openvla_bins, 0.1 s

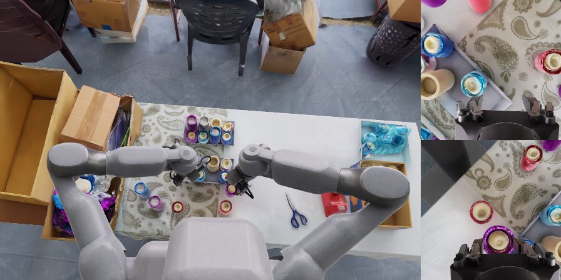R 88 200 1159, -15 46 88, -64 -72 27, 48. L -103 167 1236, -1 36 93, -75 61 -25, 70. Camera 1326, 1 -36 -93

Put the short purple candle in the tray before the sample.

110 120 132 128 128 128 80 111 137 120 128 128 128 200
